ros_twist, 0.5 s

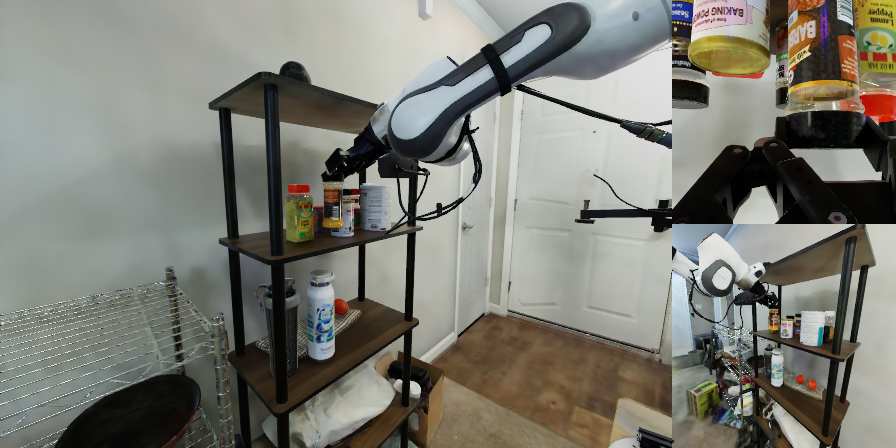R 659 103 515, 84 13 -52, -15 99 -1, 55. Camera 128 552 504, 75 -64 -16, -65 -76 0

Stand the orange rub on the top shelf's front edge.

twist: {linear: {x: -0.129, y: -0.008, z: 0.246}, angular: {x: 0.00, y: 0.00, z: 0.00}}
gripper: {position: 0.025}
